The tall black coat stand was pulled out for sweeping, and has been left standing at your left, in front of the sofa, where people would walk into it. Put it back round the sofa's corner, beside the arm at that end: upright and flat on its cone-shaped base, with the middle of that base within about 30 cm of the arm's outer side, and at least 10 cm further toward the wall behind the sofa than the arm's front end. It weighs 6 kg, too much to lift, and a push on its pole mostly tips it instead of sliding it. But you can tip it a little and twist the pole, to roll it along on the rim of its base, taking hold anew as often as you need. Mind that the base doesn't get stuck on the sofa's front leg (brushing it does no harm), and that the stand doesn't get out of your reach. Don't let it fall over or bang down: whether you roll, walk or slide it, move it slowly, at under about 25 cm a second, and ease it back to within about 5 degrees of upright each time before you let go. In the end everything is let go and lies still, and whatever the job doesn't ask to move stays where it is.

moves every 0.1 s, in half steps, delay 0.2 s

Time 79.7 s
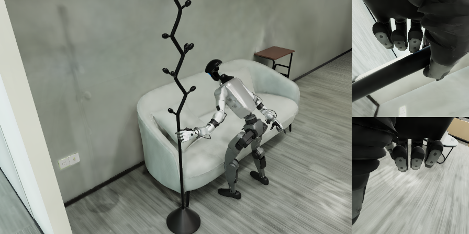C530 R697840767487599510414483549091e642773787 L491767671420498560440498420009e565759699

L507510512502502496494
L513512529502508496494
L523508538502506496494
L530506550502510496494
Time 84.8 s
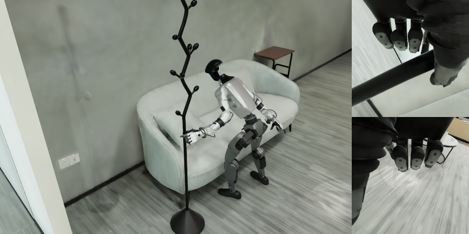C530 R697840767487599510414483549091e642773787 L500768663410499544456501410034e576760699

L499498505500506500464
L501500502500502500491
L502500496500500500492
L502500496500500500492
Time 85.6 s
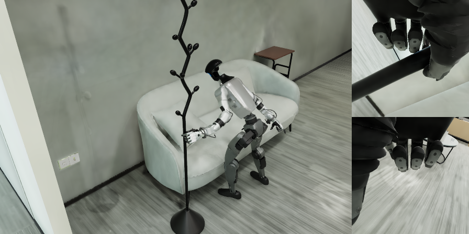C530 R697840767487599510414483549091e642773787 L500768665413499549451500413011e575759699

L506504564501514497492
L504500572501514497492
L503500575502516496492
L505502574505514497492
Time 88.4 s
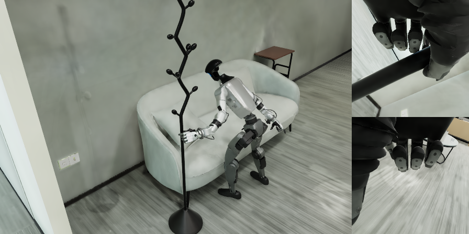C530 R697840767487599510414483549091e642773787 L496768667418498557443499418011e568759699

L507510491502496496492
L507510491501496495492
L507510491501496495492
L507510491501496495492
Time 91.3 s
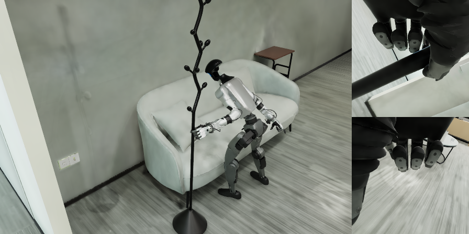C530 R697840767487599510414483549091e642773787 L514766669404498527473499404011e594760706

L551508460502458496492
L554508458501456497492
L554506458501456497492
L556508457501456497492e507502508
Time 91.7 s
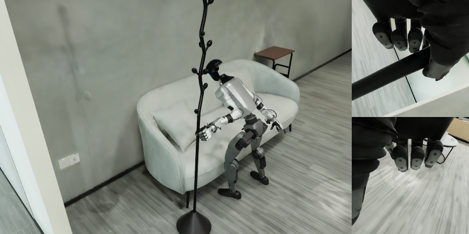C530 R697840767487599510414483549091e642773787 L521766661400498501499500400011e596761708

L553508464502460496492
L550508467501464497492
L535508469501472497492
L519508470501480497492
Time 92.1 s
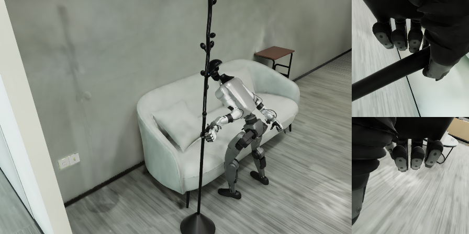C530 R697840767487599510414483549091e642773787 L529766653403498475525501403011e596762709

L503510466502488496492
L492512463501492497492
L484512465
L481512469
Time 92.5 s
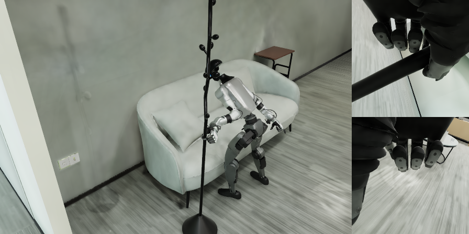C530 R697840767487599510414483549091e642773787 L530767647406499465535501406011e593763708

L485510479
L491510482
L491508485
L491510485
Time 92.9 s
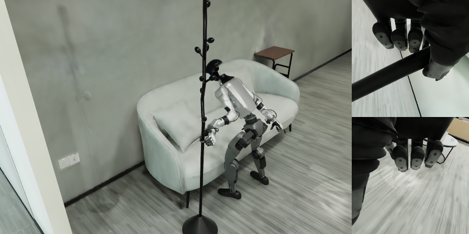C530 R697840767487599510414483549091e642773787 L526768642407499463537501407011e588763705

L488512488
L487514489
L486514492502506496492
L485516495504508495492
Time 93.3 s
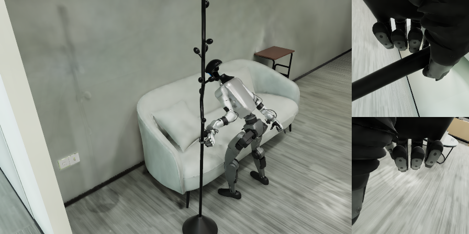C530 R697840767487599510414483549091e642773787 L525767639407498462538500407010e585762703

L488516500504508495492
L490516503504506495492
L492516507504506495492
L492516507504506495492
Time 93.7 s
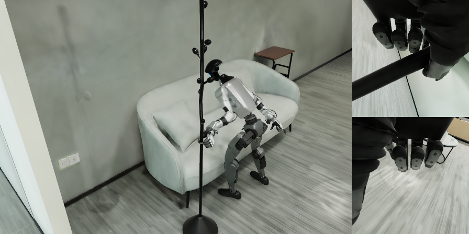C530 R697840767487599510414483549091e642773787 L524767637407497463537499407010e583762702

L492516507504506495492
L492516507504506495492
L492516507504506495492
L492516507504506495492
L492516507504506495492
L492516507504506495492
L492516507504506495492
L492516507504506495492
L492516507504506495492
L497514507504508495492
L502512508504510495492
L512514521504508495492
L520516533504506495492
L518516529504504495492
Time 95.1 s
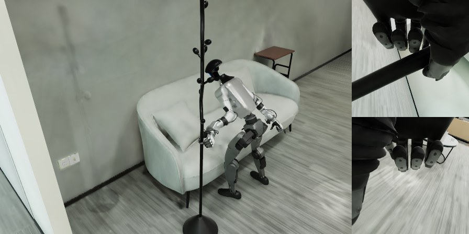C530 R697840767487599510414483549091e642773787 L525767638407498464536499407010e584762703

L512514521504502495492
L506510510502502496531
L506510506504500495531
L504508502502502496521
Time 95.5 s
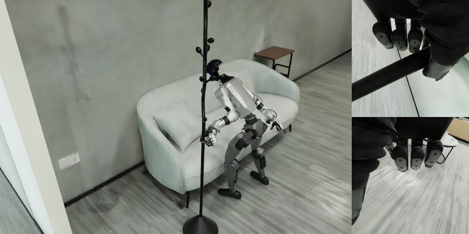C530 R697840767487599510414483549091e642773787 L527768642406498465535499406013e588763705

hold
hold
hold
hold
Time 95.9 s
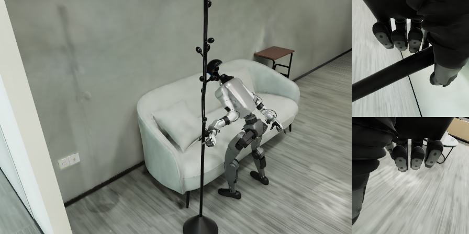C530 R697840767487599510414483549091e642773787 L527769642406500465535502406034e589763705

L501498502499518498500
L500494504499534498500
L500494507500544500500
L498494508499546503500
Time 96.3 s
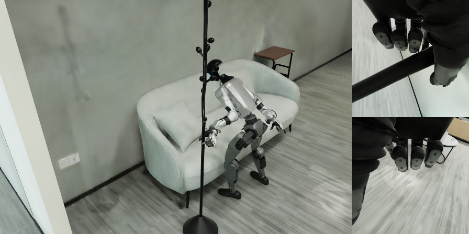C530 R697840767487599510414483549091e642773787 L527769642404500471529501404034e590762705

L501496509499546503500
L501496506498546501500
L500492504498538501500
L501490502499530503500
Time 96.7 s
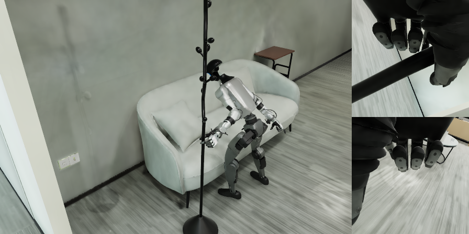C530 R697840767487599510414483549091e642773787 L528769645400500499501501400034e592759704

L503492501500516504464
L498490501500508504464
L500494500500502504490
L504494500500500504492
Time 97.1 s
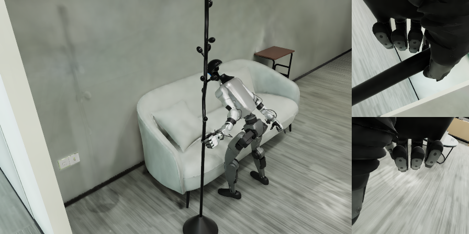C530 R697840767487599510414483549091e642773787 L528769646401501514486501401011e590758702

L503494498500500504492
L504494500500500504492
L501498513500504504492
L498504527500508504492
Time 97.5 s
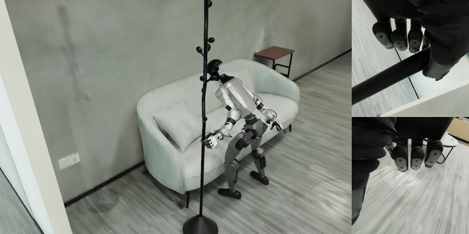C530 R697840767487599510414483549091e642773787 L528769646401501515485501401010e590758702

L501500541500508504492
L507498550502508503492
L507494559502508503492
L504494558504508502492
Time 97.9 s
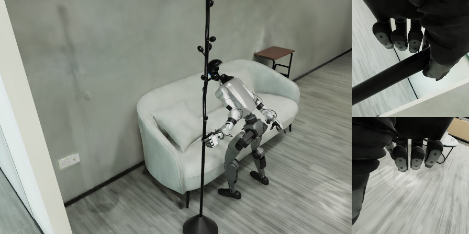C530 R697840767487599510414483549091e642773787 L530768649401501515485498401010e594758704

L504494558505508501492
L506494557508508502492
L497496553508514502492
L486496550507520503492
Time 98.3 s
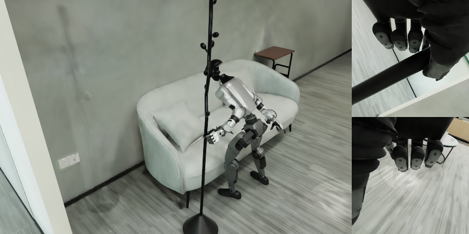C530 R697840767487599510414483549091e642773787 L532767656401501515485497401010e600758708

L472500535507524503492
L465502523508528505492
L464506503508522505492
L470506485508516505492
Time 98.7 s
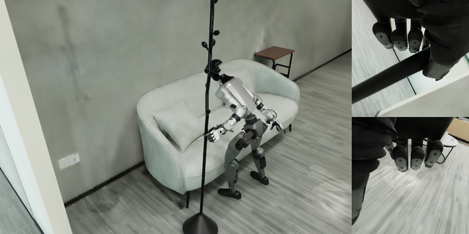C530 R697840767487599510414483549091e642773787 L532767660402502519481498402010e602757710

L478508471508506505492
L482510466506504506492
L489508481506502506492
L487506487504504507492
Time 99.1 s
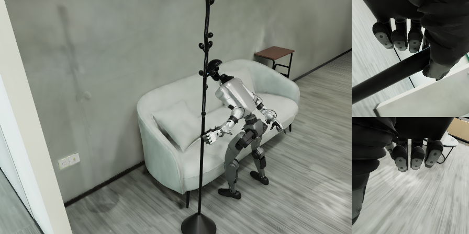C530 R697840767487599510414483549091e642773787 L527768656403503526474499403010e596757705

L488506488503504505492
L490508483505504504492
L492506491503504505492
L499506494503500505492
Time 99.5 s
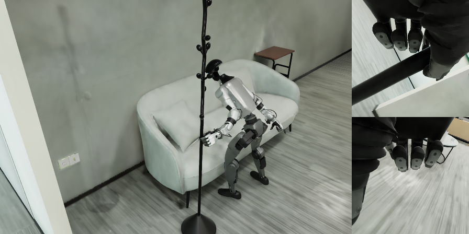C530 R697840767487599510414483549091e642773787 L525768652403502526474499403010e591758702

L501502495
L502504492505496504492
L502502487505494504492
L505502485503494505492
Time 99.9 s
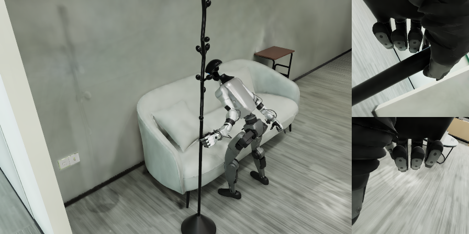C530 R697840767487599510414483549091e642773787 L524769649403501526474499403010e588758701

L505502490502496503492
L508502493503496505492
L508502493504496502492
L508502493504494502492
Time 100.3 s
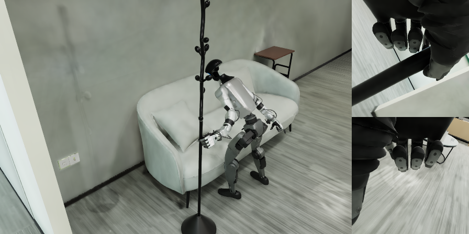C530 R697840767487599510414483549091e642773787 L524769648403501526474499403010e586758700

L508502493504494502492
L508502493504496502492
L508502493504496502492
L508502493504496502492
L506500494
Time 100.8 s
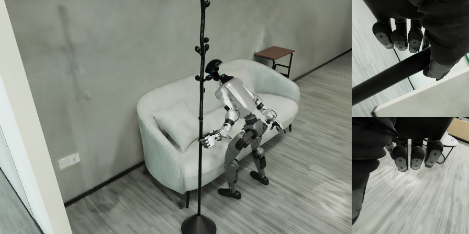C530 R697840767487599510414483549091e642773787 L524769648403501526474499403010e586758700

L506500494
L506500494
L506500494
L504500495
L504500495
L504500495
L504500495
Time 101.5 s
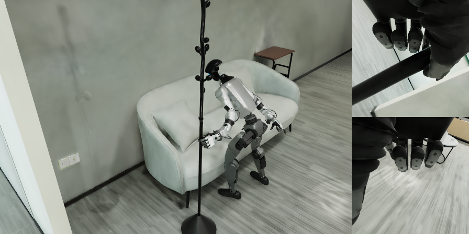C530 R697840767487599510414483549091e642773787 L524769648403500526474500403010e586758700

hold
hold
L496500512500504500492
L486500527500512500492
L473498533500510500492
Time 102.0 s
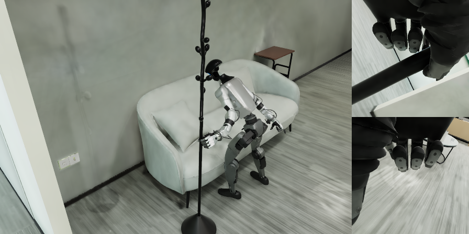C530 R697840767487599510414483549091e642773787 L524769648403499525475500403010e586758700

L458496539499512498492
L443494546499514498492
L427490553497518499492
L418488558497522499492
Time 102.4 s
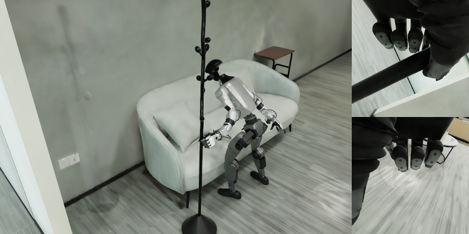C530 R697840767487599510414483549091e642773787 L525769648402499520480501402010e588758701

L411488565497524499492
L415488572497524499492
L424488576497520502492
L441488580498514504492
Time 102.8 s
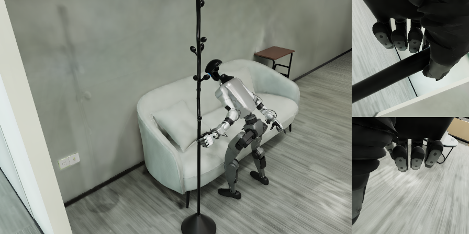C530 R697840767487599510414483549091e642773787 L520768649401501515485501401010e589758702

L454488579498508504492
L461490586498502504492
L461488591497498502492
L463486590497500502492
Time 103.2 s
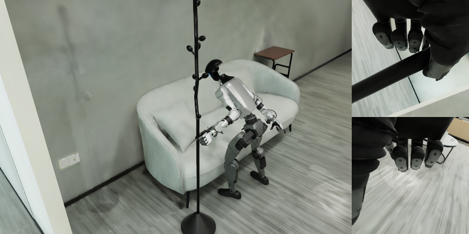C530 R697840767487599510414483549091e642773787 L519768653400501504496501400010e591759704

L462488584497502502492
L466488572497510502492
L472488559497514502492
L482490544496520505492
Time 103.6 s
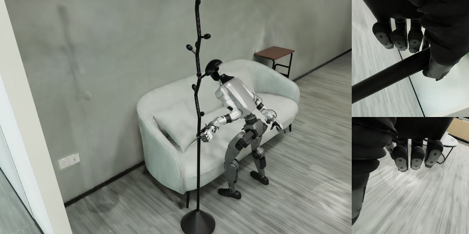C530 R697840767487599510414483549091e642773787 L522768659401502486514502401010e595762709

L488490531496524505492
L493494523495526503492
L498494515495526503492
L505498509495520503492
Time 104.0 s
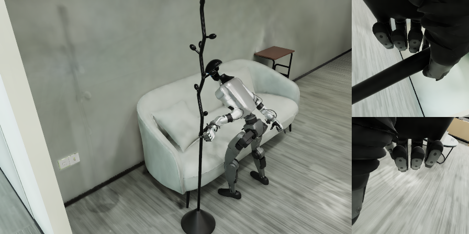C530 R697840767487599510414483549091e642773787 L526769660401501485515502401010e598762711

L509498504497514502492
L510500501497510502492
L505500501496508500492
L506500499496502500492
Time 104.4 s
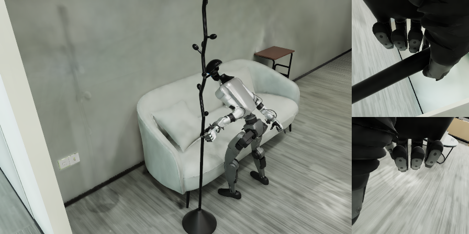C530 R697840767487599510414483549091e642773787 L528769660400500493507502400010e600761712

L505500497496498500492
L508500493496496498492
L510500489495494499492
L513500487496492498492
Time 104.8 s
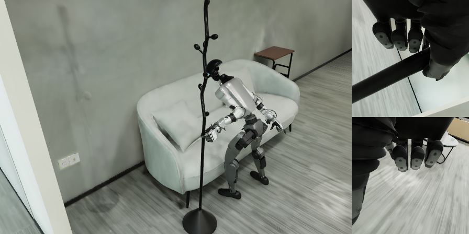C530 R697840767487599510414483549091e642773787 L529769660400499494506502400010e601760712

L515502486496490498492
L513500490496492498492
L509500492495494499492
L507500496493496497492
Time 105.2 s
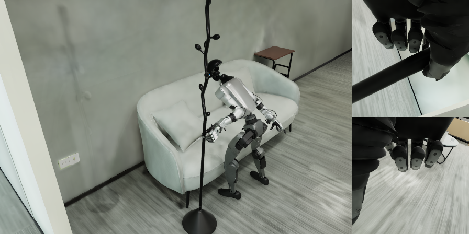C530 R697840767487599510414483549091e642773787 L530768658400498491509502400010e601761712

L504502500495500496492
L503502501495500496492
L503502501495500496492
L498502497495496496492
L493502492495490496492
L496500477495490496492
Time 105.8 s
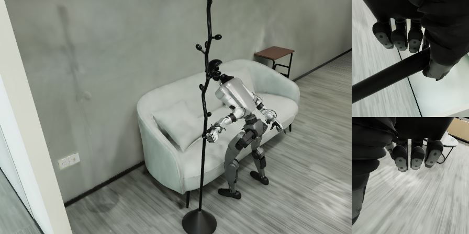C530 R697840767487599510414483549091e642773787 L531768657401498490510503401010e600761712

L501496462495492496492
L505498450495496496492
L505496450493498497492
L509498448493496497492
